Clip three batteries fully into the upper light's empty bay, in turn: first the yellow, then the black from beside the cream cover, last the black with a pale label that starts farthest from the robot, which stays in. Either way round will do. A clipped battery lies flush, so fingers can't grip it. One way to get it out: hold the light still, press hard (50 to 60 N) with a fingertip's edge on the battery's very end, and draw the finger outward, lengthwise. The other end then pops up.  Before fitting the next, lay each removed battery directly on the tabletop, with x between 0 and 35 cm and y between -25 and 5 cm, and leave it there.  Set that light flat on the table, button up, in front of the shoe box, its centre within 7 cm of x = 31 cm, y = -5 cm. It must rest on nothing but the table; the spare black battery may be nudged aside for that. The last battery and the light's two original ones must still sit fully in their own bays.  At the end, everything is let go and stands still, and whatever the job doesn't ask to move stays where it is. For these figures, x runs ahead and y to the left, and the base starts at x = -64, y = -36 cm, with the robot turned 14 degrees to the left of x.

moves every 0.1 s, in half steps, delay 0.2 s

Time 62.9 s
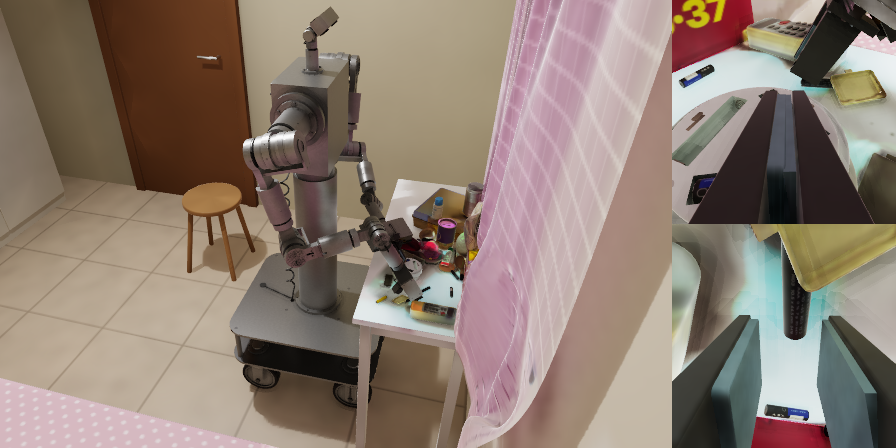C534 R564779556546588513474499597021e468726544 L556768587538531413408501460000e520723708 E500548

R500506502500498500500 L497506503
R500506502 L499506502
R502506500 L499508502
R502506500 L499506502
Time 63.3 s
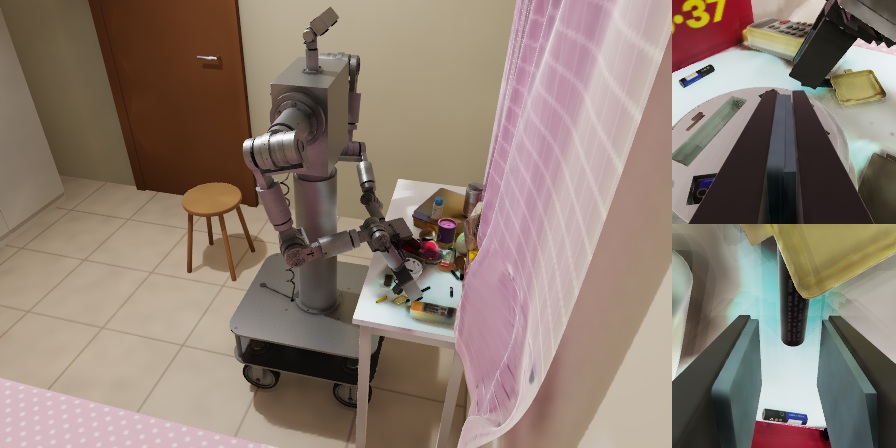C534 R564781556546588513474499596021e468726544 L556768587538531413408501460000e520723708 E500548

R500506502 L499506504
R500506502 L499508504
R500506500 L499506502
R500508500 L499506502
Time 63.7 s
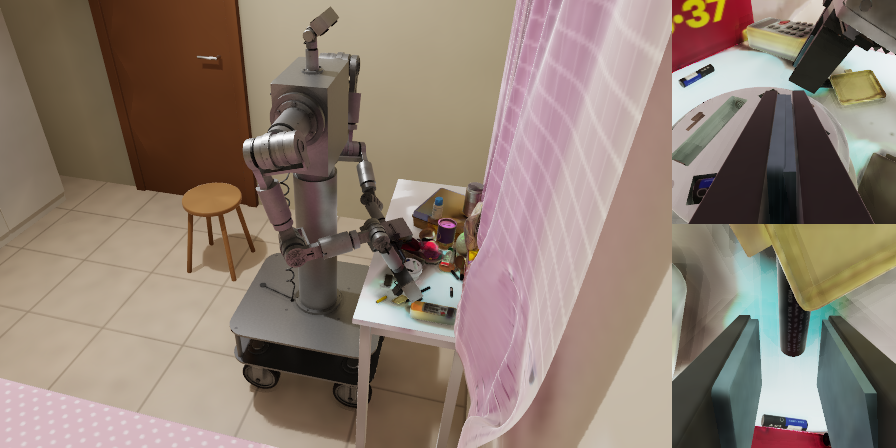C534 R564782556546588513473499596021e468726544 L556768587538531413408501460000e520723708 E500548

R500508500 L499508502
R500500500 L497508503
L499506502
L499506502
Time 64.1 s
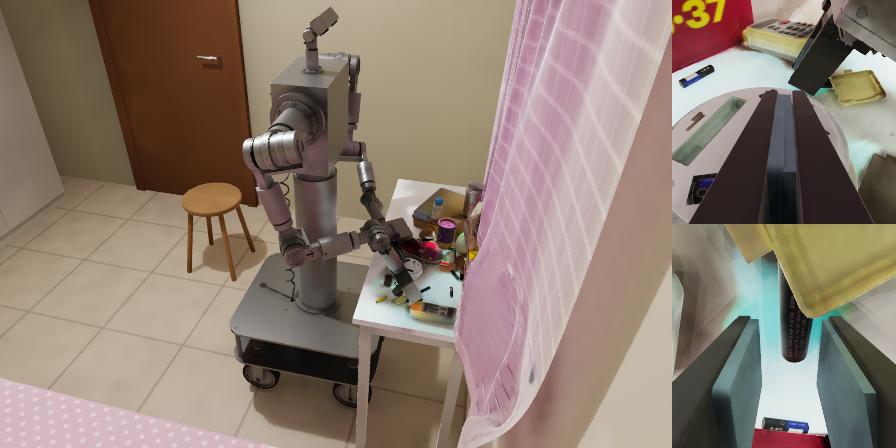C534 R564782556546588513474499596021e468726544 L556768587538530413408501460000e520723708 E500548

L497506503
R500500500500500500479 L499506502
R500500500500500500479 L499508504
R500502500500500500492 L499506504
R500502500500500500492 L499506502
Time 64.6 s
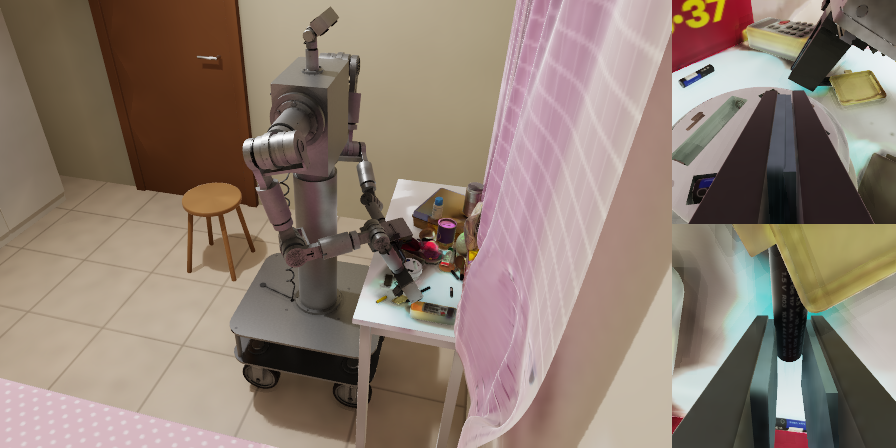C534 R565782556546588513473499596009e468726544 L556768587538531413408501460000e520723708 E500548

R500500500500500500492 L499508502
L499508502
L497506503
L497506503
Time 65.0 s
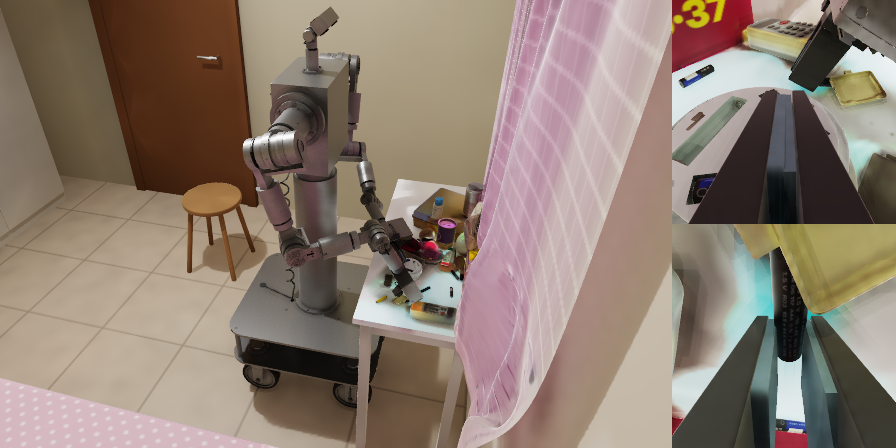C534 R565782556546588513473500596009e468726544 L556768587538531413408501460000e520723708 E500548

L499506502
L499506504
L499508502
L499508502
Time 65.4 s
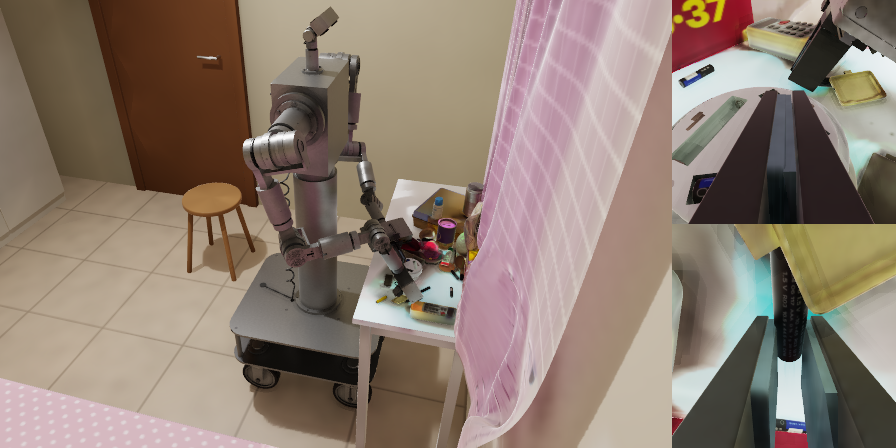C534 R565782556546588513473499596009e468726544 L556768587538531413408501460000e520723708 E500548

L499506502
L499506502
L499506502
R504500501 L499506504
R507498502 L499508504
R511498501 L497508503
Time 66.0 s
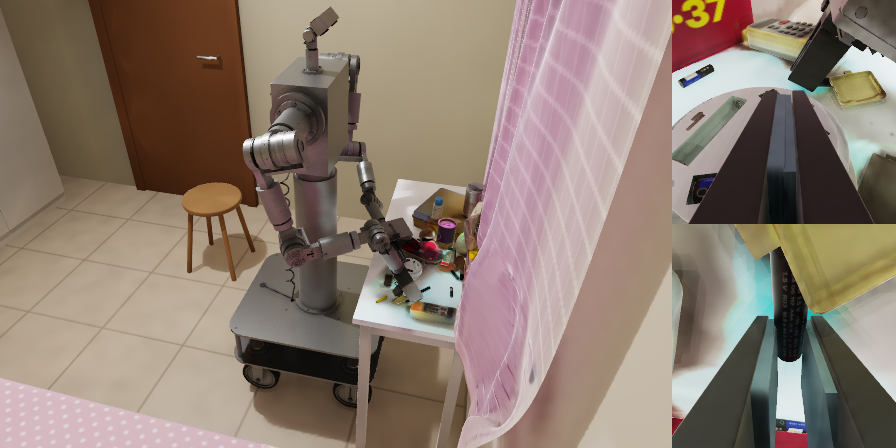C534 R565782556546588513473499596009e469726544 L556768587538531413408501460000e520723708 E500548

R516500504 L499506502
R517496504 L499506502
R519494503 L499506502
R520492505 L499508504
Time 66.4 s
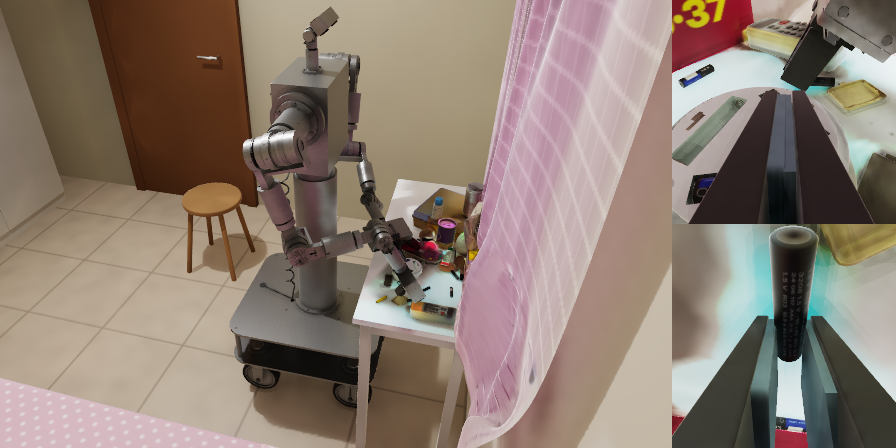C534 R567782557546588513473500596009e471726544 L556768587538531413408501460000e520723708 E500548

R517490504 L499508502
R511492503 L499506502
R509494502 L499506502
R504496501 L499506502
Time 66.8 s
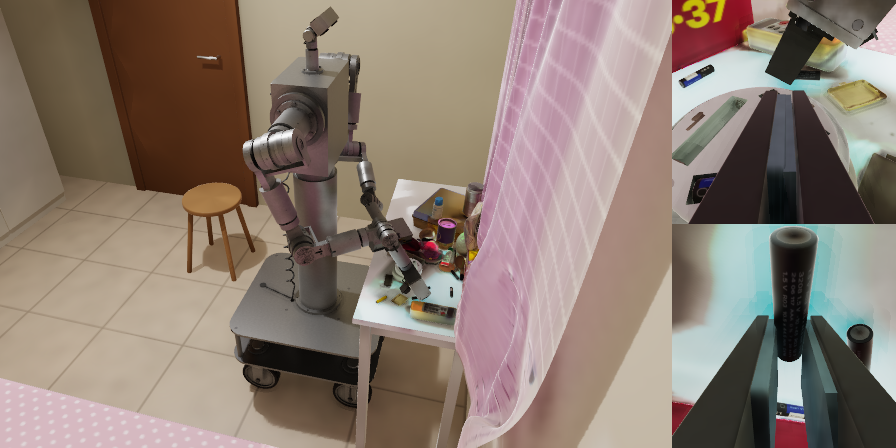C534 R571780558546588513473500596009e475725545 L556768587538531413408501460000e520723708 E500548

L499506504
L499508504
L497508503
L499506502
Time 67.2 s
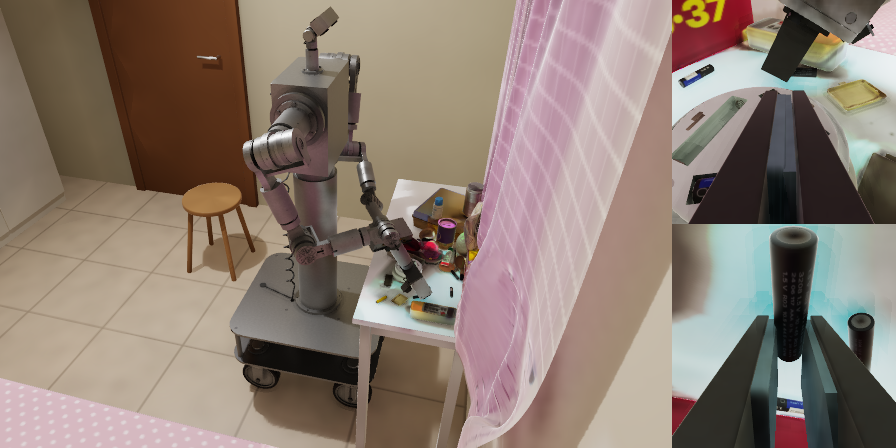C534 R571780558546588513473500596009e476725545 L556768587538531413408501460000e520723708 E500548

L499506502
L499506502
L499508502
R500476502500496500492 L499508502
R500452506500490500492 L499506502
R499452527500464498492 L497506505
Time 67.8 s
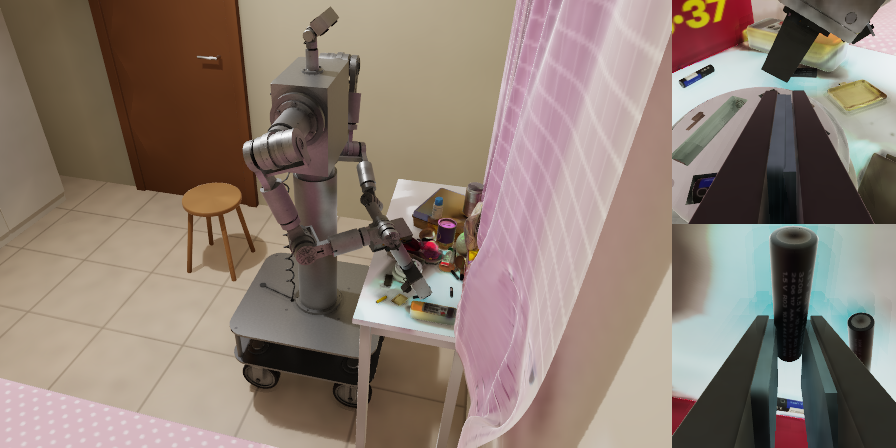C534 R571779558545588514473499596009e476725544 L556768587538530413408501460000e520723708 E500548

R495460547500440498492 L497506505
R496464549500436498492 L499508502
R496468549500438498492 L499506502
R494480551498438500492 L499506502
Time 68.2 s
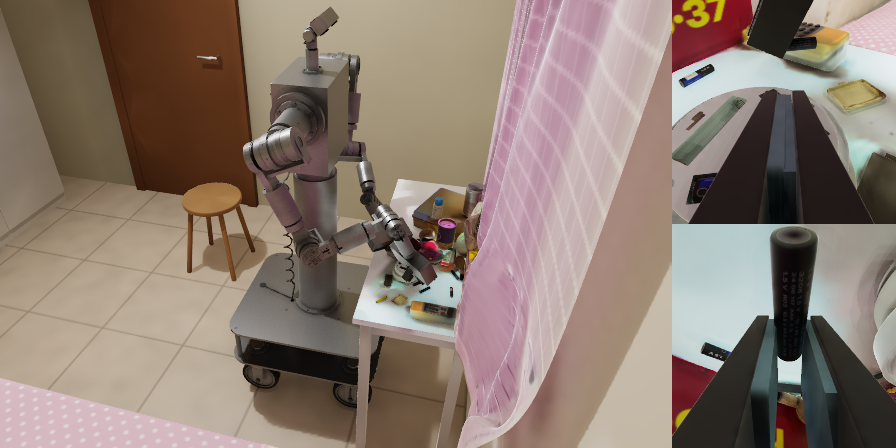C534 R570769566539588528443499582009e481722539 L556768587538531413408501460000e520723708 E500548

R495490553498436500492 L499508502
R494494557500436500492e556474511 L499506502
R494498557500436500492e559472522 L499506502
R494498557500440500492 L499508504
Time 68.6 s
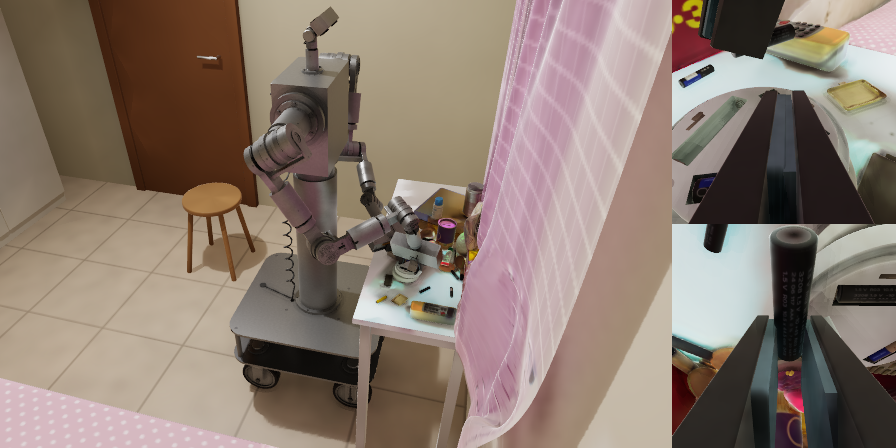C534 R568766578521588543410500544009e493716535 L556768587538531413408501460000e520723708 E500548

R494498551500446498492 L499506504
R499504535500466498492 L499506502
R499510521500486500492 L499508502
R499508511 L499506502
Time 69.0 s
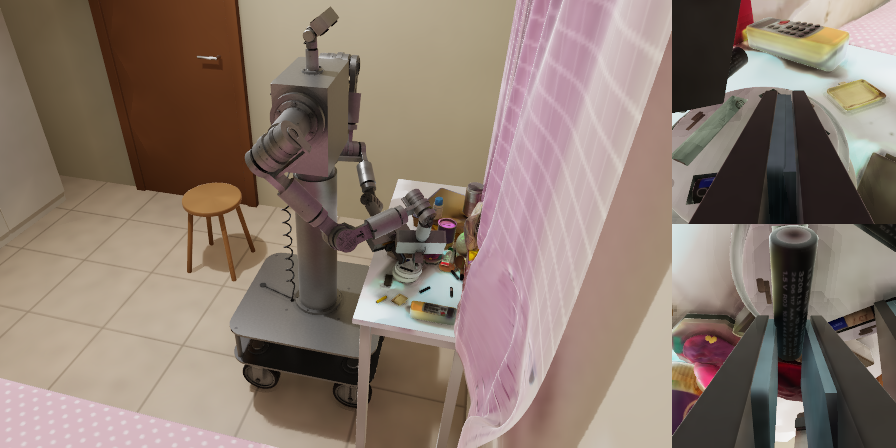C534 R566766590501588547400500502009e504710540 L556768587538531413408501460000e520723708 E500548

L499506502
L499508502
L499506502
L497506505
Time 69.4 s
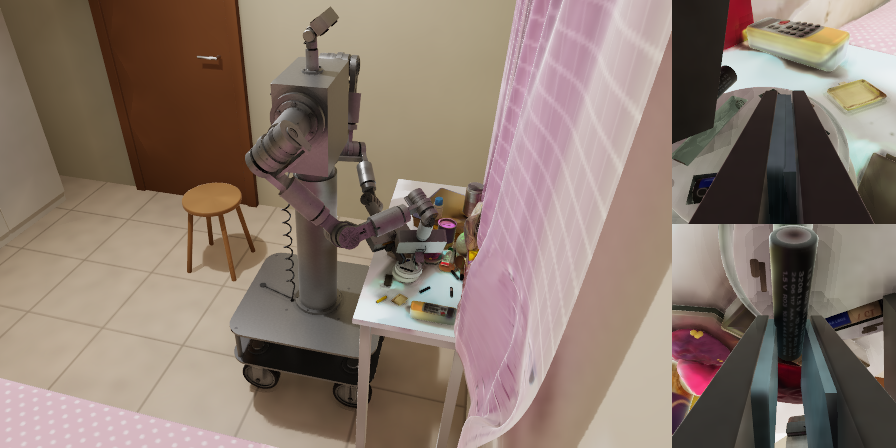C534 R566767592499588547400500498009e506709541 L556768587538531413408501460000e520723708 E500548

L499508504
L499508502
L499506502
L499506502
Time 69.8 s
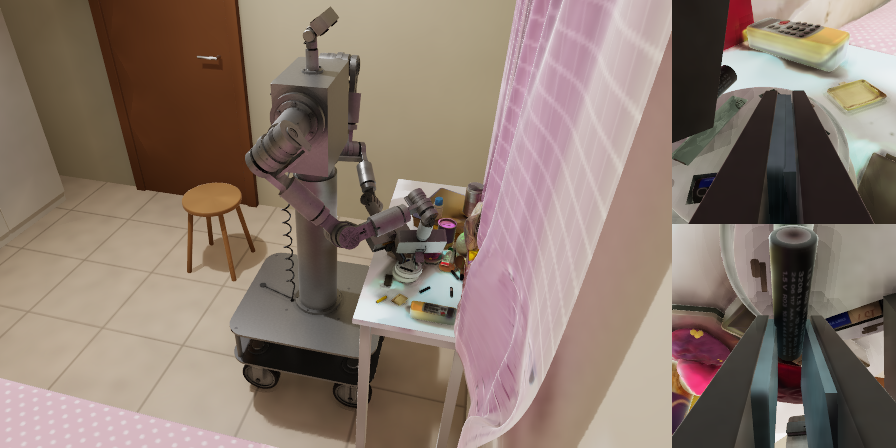C534 R566767592499588547400500498009e506709541 L556768587538531413408501460000e520723708 E500548

L499508502
R500502498 L499506502
R500504498 L499506504
R500506498 L499508504
R500506498 L497508503
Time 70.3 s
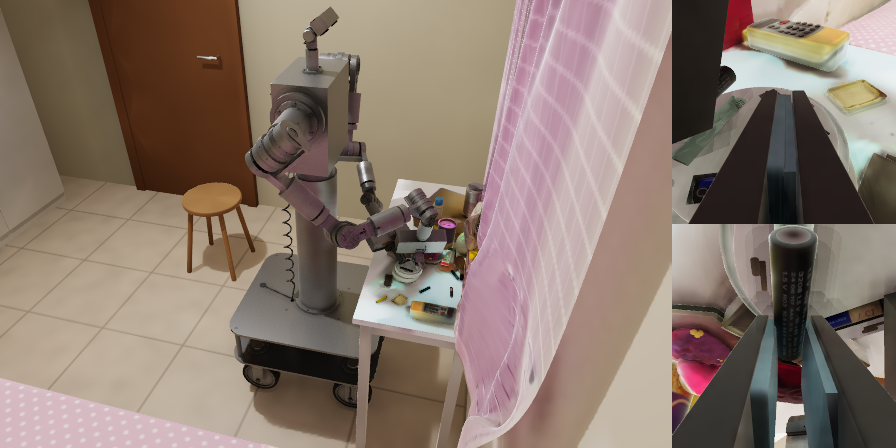C534 R566767592499588548400500498009e506709541 L556768587538531413408501460000e520723708 E500548

R500506498 L497506503
R500506498498502500492 L499506502
R500506498 L499506502
R500506498 L499506502
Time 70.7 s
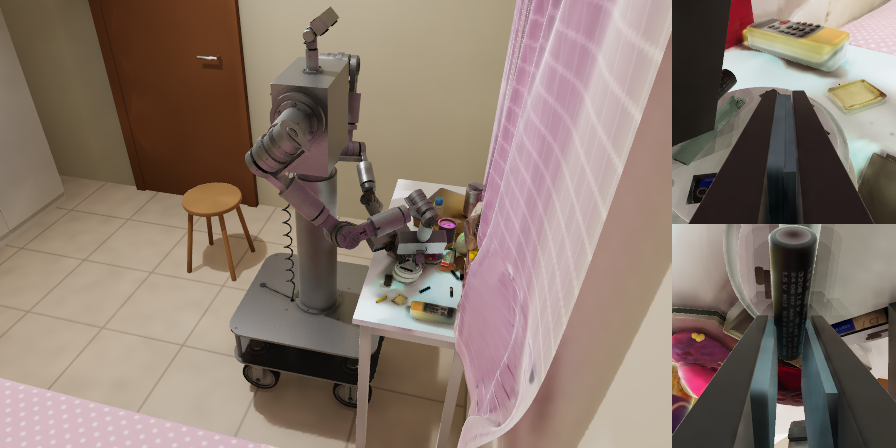C534 R566768592499588547400500498009e506709541 L556768587538531413408501460000e520723708 E500548

R499508496 L499506502
R499506496e499498488 L499508502
Re499498488 L499508504
L499506502
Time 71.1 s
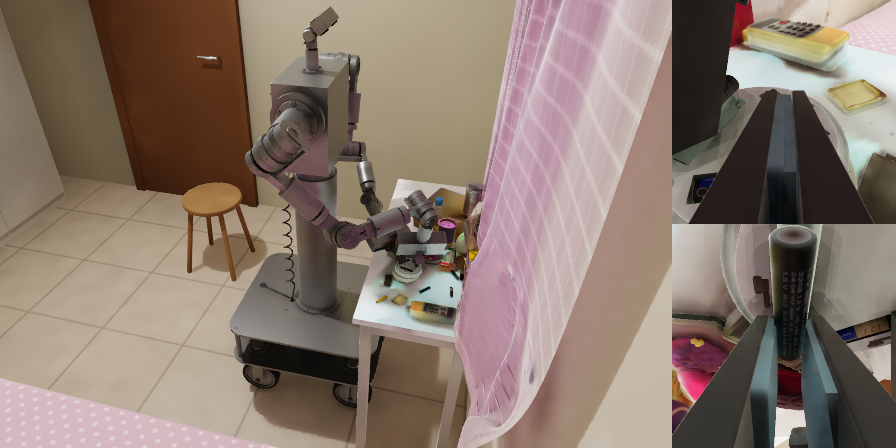C534 R566769591499588547400500498009e506709541 L556768587538531413408501460000e520723708 E500548

L499506502
L499506504
L499506504
L499508502
